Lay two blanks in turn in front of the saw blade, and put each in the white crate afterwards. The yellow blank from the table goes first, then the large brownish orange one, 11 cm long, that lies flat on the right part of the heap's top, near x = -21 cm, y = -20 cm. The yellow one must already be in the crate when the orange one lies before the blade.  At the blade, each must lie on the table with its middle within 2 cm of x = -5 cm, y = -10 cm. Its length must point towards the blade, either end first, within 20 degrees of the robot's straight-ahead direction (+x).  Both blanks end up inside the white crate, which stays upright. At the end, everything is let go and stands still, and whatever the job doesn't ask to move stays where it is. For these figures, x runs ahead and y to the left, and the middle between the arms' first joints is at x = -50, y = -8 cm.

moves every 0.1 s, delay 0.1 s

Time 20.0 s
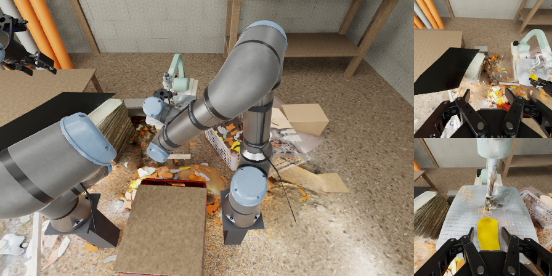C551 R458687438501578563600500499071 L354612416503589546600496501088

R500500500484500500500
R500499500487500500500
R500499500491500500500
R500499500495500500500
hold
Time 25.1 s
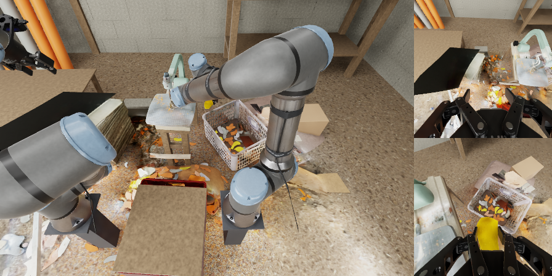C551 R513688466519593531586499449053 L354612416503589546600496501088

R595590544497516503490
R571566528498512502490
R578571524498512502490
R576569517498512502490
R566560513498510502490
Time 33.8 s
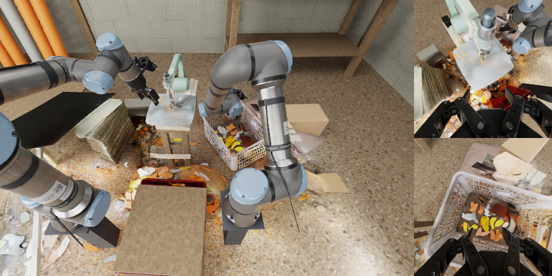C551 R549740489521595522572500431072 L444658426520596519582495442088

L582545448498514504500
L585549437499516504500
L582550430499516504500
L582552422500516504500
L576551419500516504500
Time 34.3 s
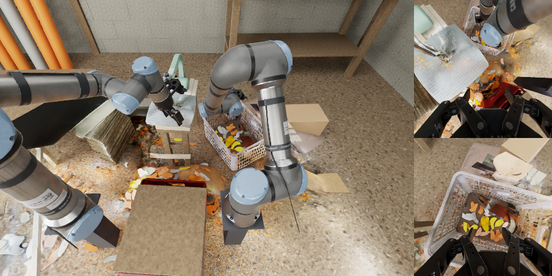C551 R549740489521595522572500431072 L471672409519597515571497430088

L565546422500514504500
L551538433500512503500
L536528449500509502500
L522519467500506501500
L513511480500503501500
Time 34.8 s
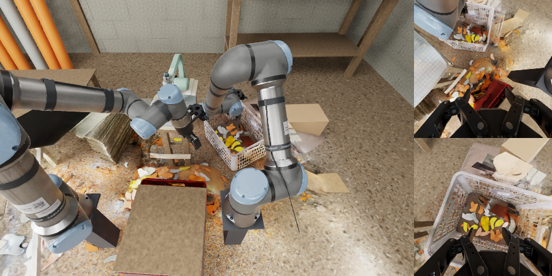C551 R549740489521595522572500431072 L489685388517598512561499421088

L506506490
L503503495
L501502498
hold
hold
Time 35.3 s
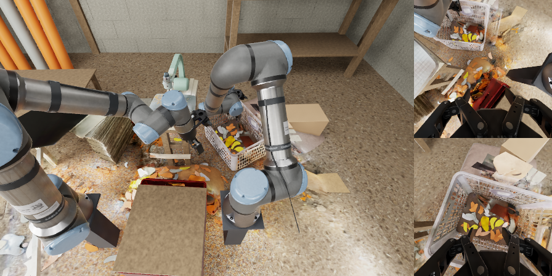C551 R549740489521595522572500431072 L492687384517598512559500419088

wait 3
L501504502500501501500
L503515507501504503500
L506532515501508506500
L509554523501513509500
L510577530501518513500
L509600534500523517500
L505621536499526519500
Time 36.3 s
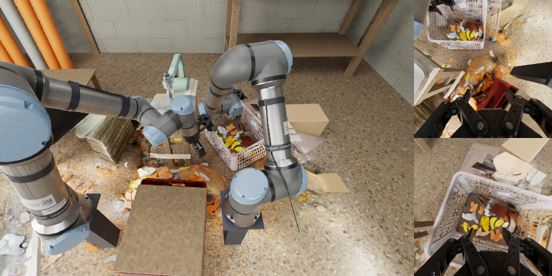C551 R549740489521595522572500431072 L494699389511599512551505414088

L503599527499521516500
L498611524498523517500
L491621520497525517500
L485635517495528519500
L486609512496522515500
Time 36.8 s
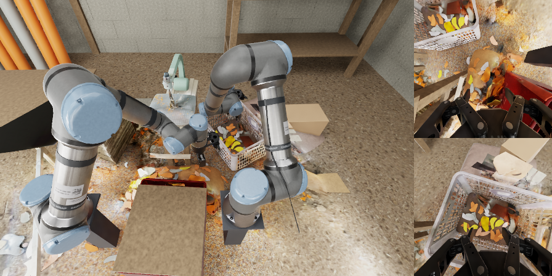C551 R549740489521595522572500431072 L494732398495599510527511404088

L480612507495523515500
L476610503495522515500
L472608499494521514500
L472598496495519513500
L476576496496515510500
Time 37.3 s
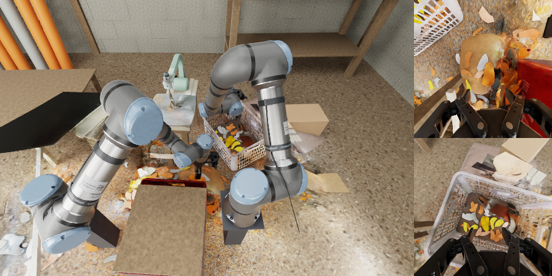C551 R549740489521595522572500431072 L488767400481598508502508400088

L483551496497510507500
L490530498498506504500
L495516499499503502500
L498507499
L499503500
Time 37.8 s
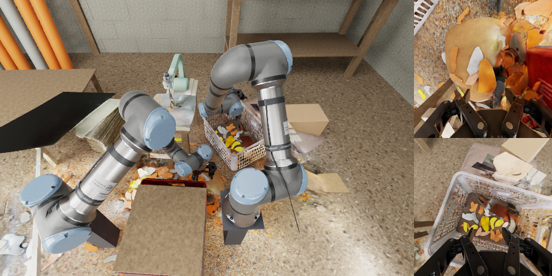C551 R549740489521595522572500431072 L484782399475597507491505401088

hold
hold
hold
hold
L499501500500500501480
L499502500500500503480
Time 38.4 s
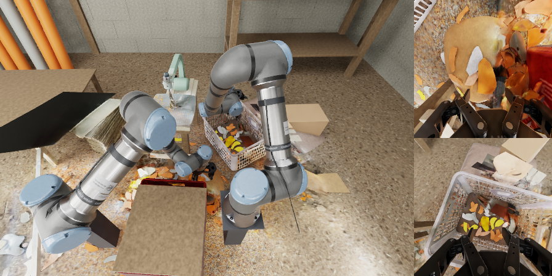C551 R549740489521595522572500431072 L483782399475596507490505401088

L499502500500500504480
L498503500500500505490
L498503500500500505494
L498504500500500505500
L498504500500500505500
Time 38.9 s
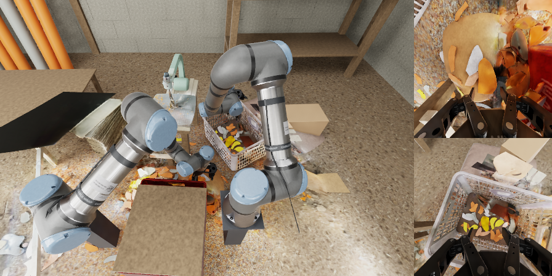C551 R549740489521595522572500431072 L483783399471595507490505401068

L498504500501500505500
L498504500501499505500
L498504500501499505500
L498504500500499505500
L498504500500500505500
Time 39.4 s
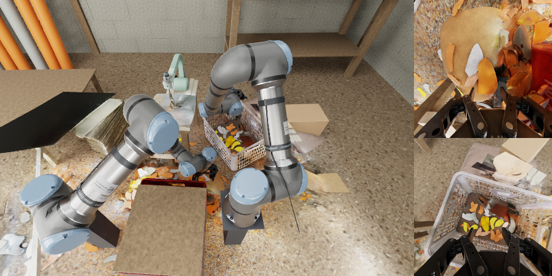C551 R549740489521595522572500431072 L483784400466594508490505401068

L498504500500500505500
L499504499500500504500
L499504499500500503500
L499504499
L499504499
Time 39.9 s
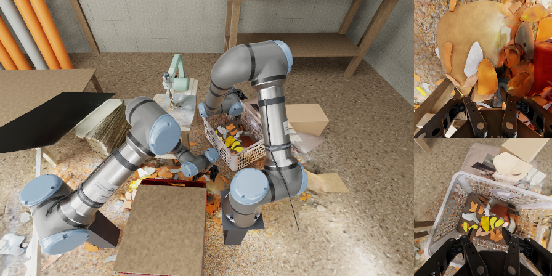C551 R549740489521595522572500431072 L482786400462592508490504401068

L500504499
L500504500
L500504500
L500504500
L500504499
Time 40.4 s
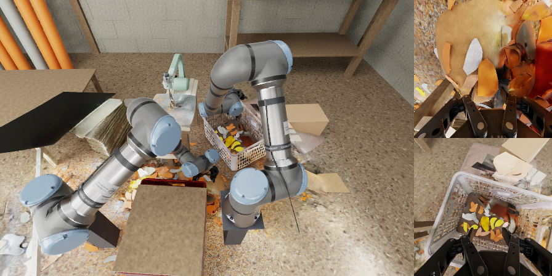C551 R549740489521595522572500431072 L482787400462592508490504401068

L500504499
L500504500
L500500500
hold
L500499500
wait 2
L500498499
L499497499
L499497499
L499497499
L500498500
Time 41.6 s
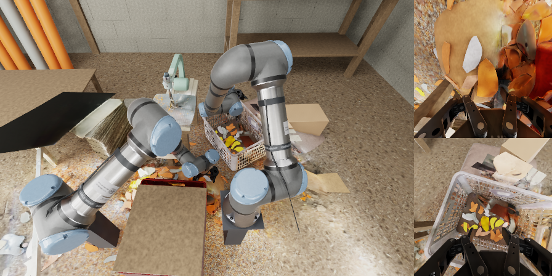C551 R549740489521595522572500431072 L482787400461592508490504401068

hold
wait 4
L500500500500500500460
L500500500500500500460
L500500500500500500460
hold
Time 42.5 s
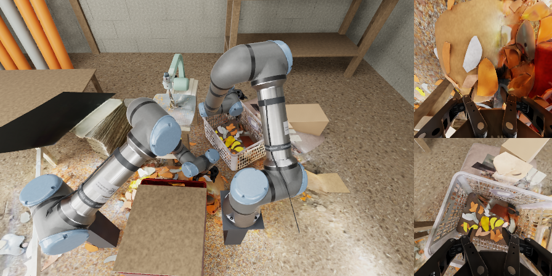C551 R549740489521595522572500431072 L482786400462592508490504401062

L500500499500500500460
L499500499500500500460
L499500499500500500460
L499500500500500500460
hold
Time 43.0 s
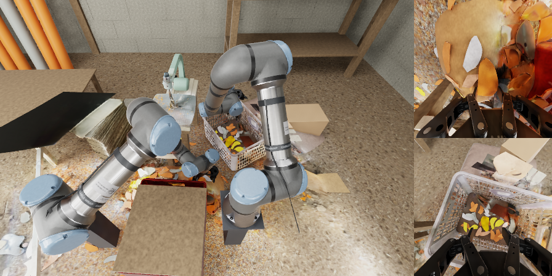C551 R549740489521595522572500431072 L482786399462592508490504401054

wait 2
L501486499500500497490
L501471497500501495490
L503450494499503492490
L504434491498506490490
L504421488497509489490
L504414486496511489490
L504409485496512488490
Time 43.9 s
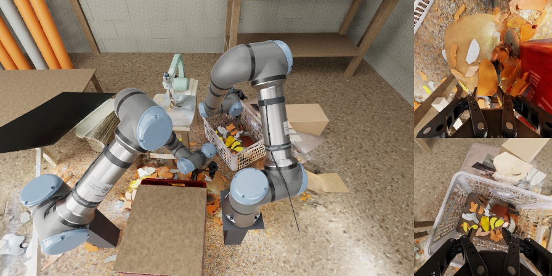C551 R549740489521595522572500431072 L483772397469595508486503401054

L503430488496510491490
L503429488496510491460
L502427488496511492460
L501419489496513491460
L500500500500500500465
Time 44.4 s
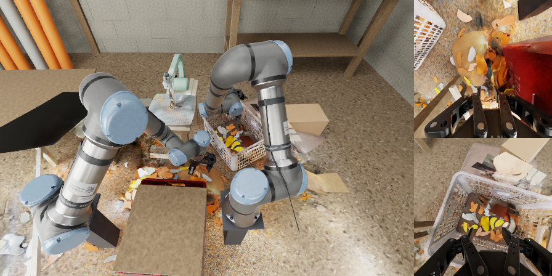C551 R549740489521595522572500431072 L484748393480598506475501403033

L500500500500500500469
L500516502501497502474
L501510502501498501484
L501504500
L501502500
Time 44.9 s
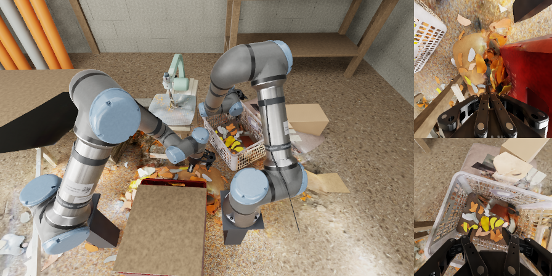C551 R549740489521595522572500431072 L483746393481598506474501403000

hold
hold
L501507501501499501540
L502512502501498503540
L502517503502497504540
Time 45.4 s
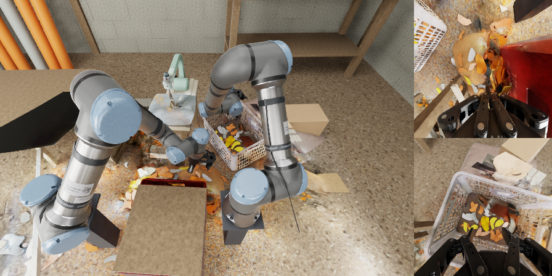C551 R549740489521595522572500431072 L484746393480598506475501403000

L502521503502496505540
L502523503502496506540
L502524503502496506540
L502520502502496505534
L501520502502496505534
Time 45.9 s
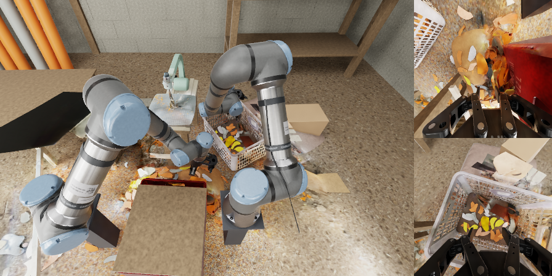C551 R549740489521595522572500431072 L484752394475597508478502402046

L501521502503496505523
L501522503503496506509
L502523503503495506500
L502524503503495506500
L502524503503495506500
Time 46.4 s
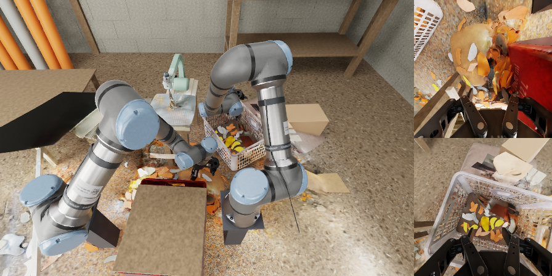C551 R549740489521595522572500431072 L485759394470595509483504402075

L502521502502496505500
L501521502502496506500
L501521502502496506500
L502522502502496506500
L502523503502495506500
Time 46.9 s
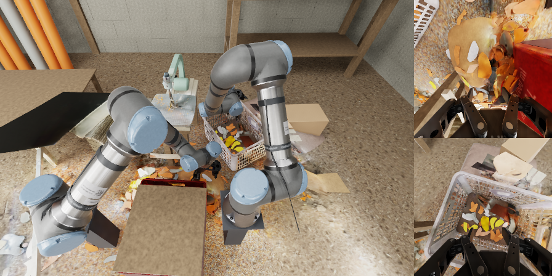C551 R549740489521595522572500431072 L485766395464593510487506401075

L502523503502495506500
L502522503502496505500
L501521502502496505500
L501515502502497504500
L501514501502497504500
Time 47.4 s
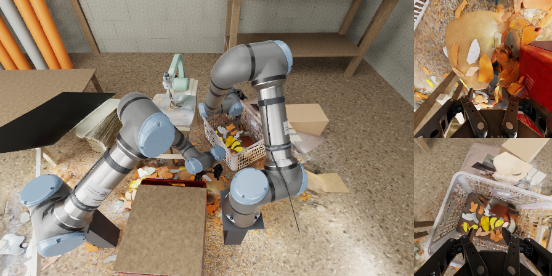C551 R549740489521595522572500431072 L486772396458590510491507401075

L501513501502497503500
L501513501502498503500
L501512501501498503500
L501512501501498503500
L501511501501498503500
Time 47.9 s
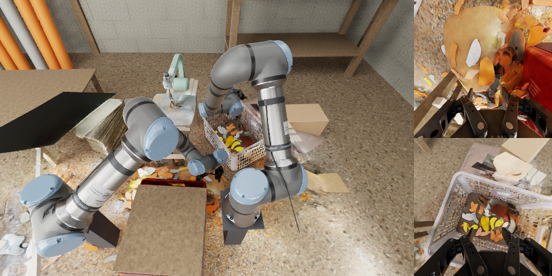C551 R549740489521595522572500431072 L486776396455588511494509401075

L500510501501498503500
L500509501501498503500
L500508501501498502500
L500507501
L500506501501499502500
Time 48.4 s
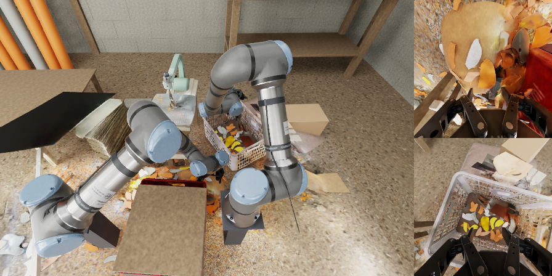C551 R549740489521595522572500431072 L486779397452587511495510401075

L500506501
L500505501
L501505501500499502500
L501504501
L501504500
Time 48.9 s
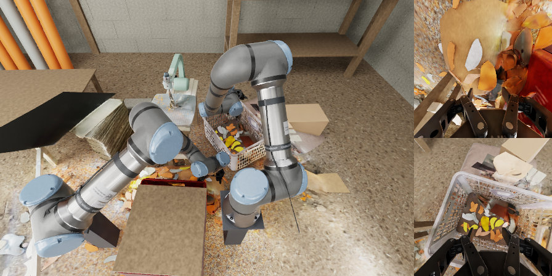C551 R549740489521595522572500431072 L487781397451586511496511401074

L500504500
L500504500500499501500
L500504500
L500504501
L500504501501499501500
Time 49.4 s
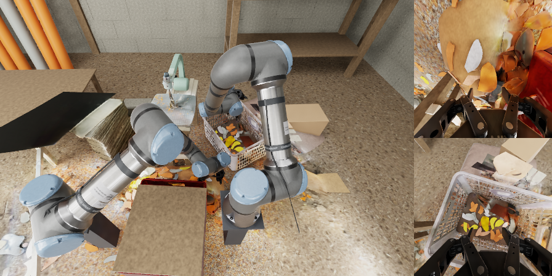C551 R549740489521595522572500431072 L487782397450586511497511401074

L500504501
L500504500
L500503500
hold
hold
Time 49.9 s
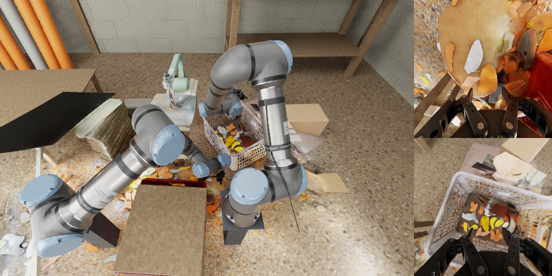C551 R549740489521595522572500431072 L487784397449585511498512401074

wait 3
L500500500500500501493
L499501500500500501493
L499502500500501501493
L498503500
L498504500
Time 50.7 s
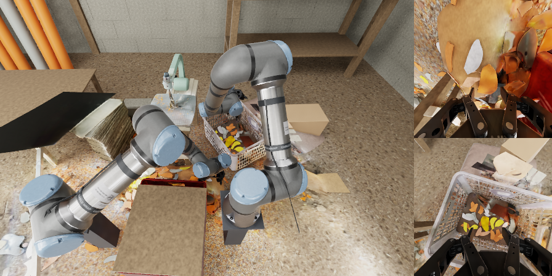C551 R549740489521595522572500431072 L487784397448585511497512401068

L499503500
L499503500
L500504500
L500504500
L500504500
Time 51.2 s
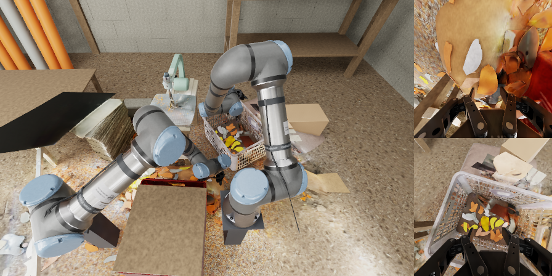C551 R549740489521595522572500431072 L486785397448585512497512401067

L501504500
L501504500
L501504500
L500504500
L500504500
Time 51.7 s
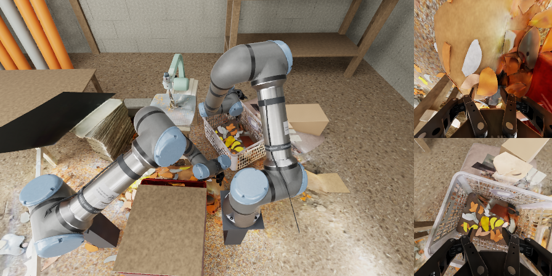C551 R549740489521595522572500431072 L486786397448585512497512401067

L500504501
L500504501
L500500500
hold
hold
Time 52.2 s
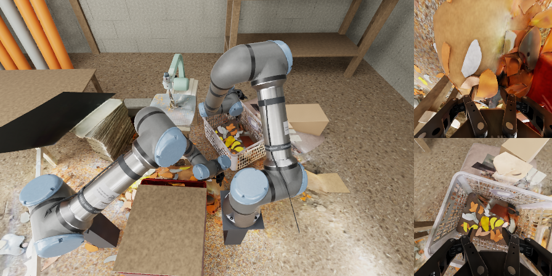C551 R549740489521595522572500431072 L486787397448584512497512401068

L500498499
L499497499
L499496498
L499496499
L500496499
L501497500
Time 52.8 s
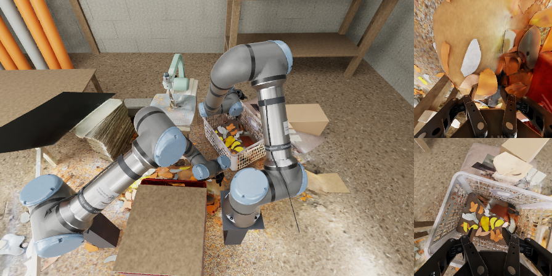C551 R549740489521595522572500431072 L486786397448584512497512401068

L501497501
L502498501500501499500
L502499502
L502499502
L501499502
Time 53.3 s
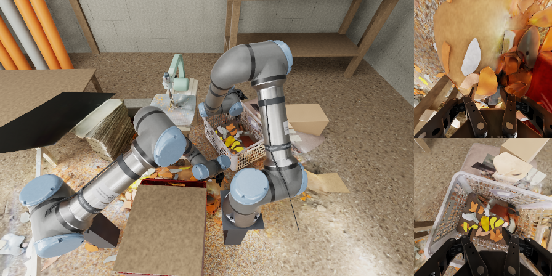C551 R549740489521595522572500431072 L486786397448585512496512401068

hold
hold
hold
hold
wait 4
L500500499499500500460
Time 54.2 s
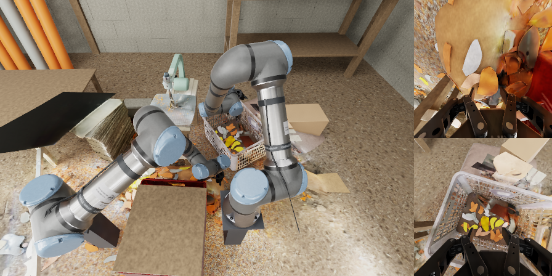C551 R549740489521595522572500431072 L486786397449585512496512401068

L500500499499500500460
L500500499499500500460
hold
L501500500500500500460
L501500501500500500460
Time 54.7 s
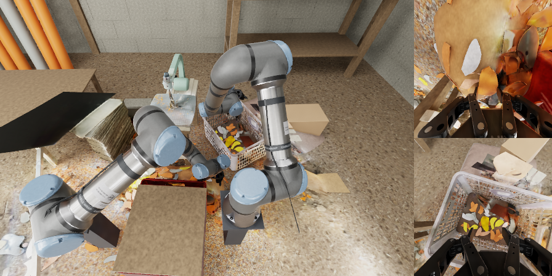C551 R549740489521595522572500431072 L486786397449585511496511401051

L501500501501500500460
L501500501501500500460
hold
hold
hold
hold
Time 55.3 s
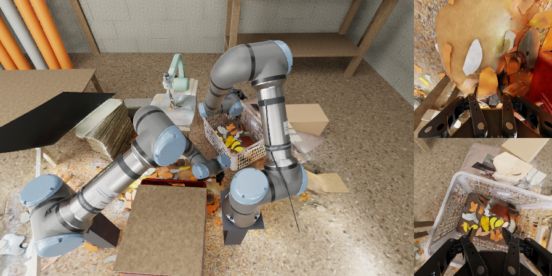C551 R549740489521595522572500431072 L486786397449585512496512401051

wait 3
L499486497499501497490
L499472496499501494490
L499451493497504490490
L499434493496507487490
L498421491494509484490
L498414490493511483490
L497409489492513482490
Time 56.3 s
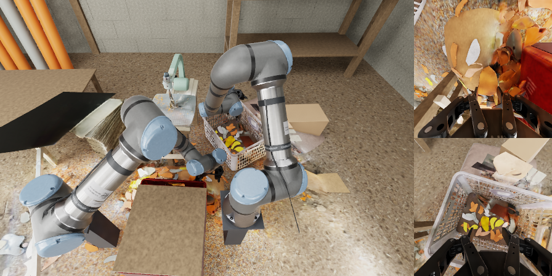C551 R549740489521595522572500431072 L486772395458590511492509401051

L497430491494510486490
L497429491494511486490
L496427492494512487490
L495419492493514486490
L493412494493518487490
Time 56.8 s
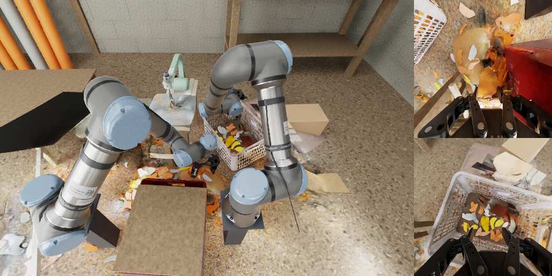C551 R549740489521595522572500431072 L485749392474596509481504402051

L491408496493521488490
L492429497495517491490
L489430501496520493490
L487429503497522495490
L485426507498526497490
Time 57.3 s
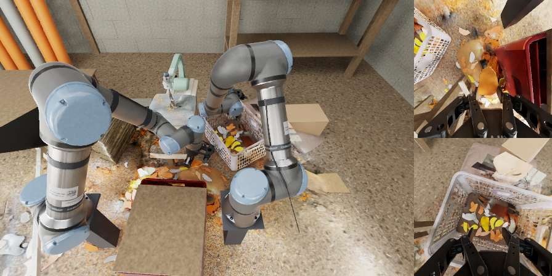C551 R549740489521595522572500431072 L483725391486599506463501407051

L483424510498529498490
L481424513499530499490
L480426515500531501490
L478428519503531503490
L478430522505531504490
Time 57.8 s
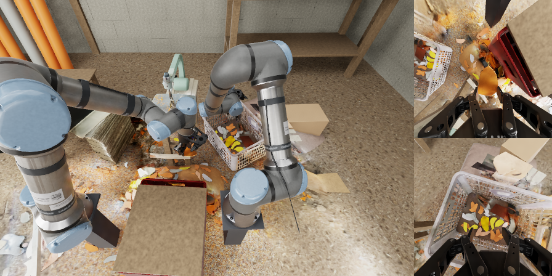C551 R549740489521595522572500431072 L479703394490599508437500422051

L476434527509530506490
L474438530512528508490
L473444534515526510490
L472448537517524511490
L472451538519523512490
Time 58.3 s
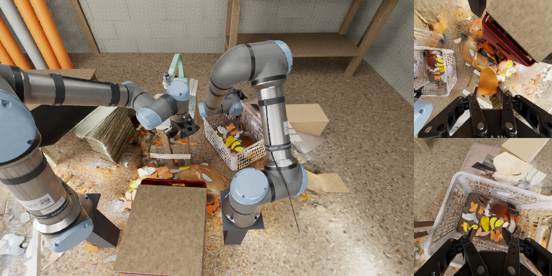C551 R549740489521595522572500431072 L472684402488597521417501445051

L472453539520522512490
L478465530516516509490
L484475521511511506490
L490485512506506504490
L494492506503503502490
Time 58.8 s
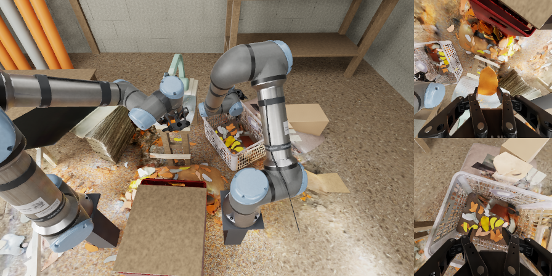C551 R549740489521595522572500431072 L465672412484590540407500462051

L497496503
L498498501
L499499501
hold
hold
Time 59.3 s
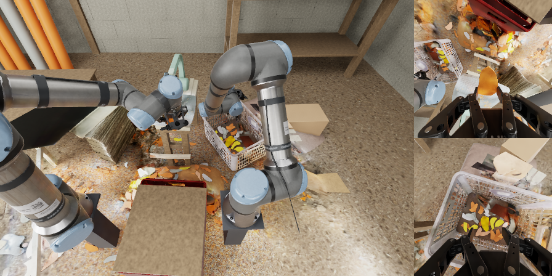C551 R549740489521595522572500431072 L464671413484589542407500464051

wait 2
L500504505500501500490
L499514521500505500490
L496526543501511500490
L490539563503517500490
L484545575505521501490
L479544575506522501490
L479536562506519502490
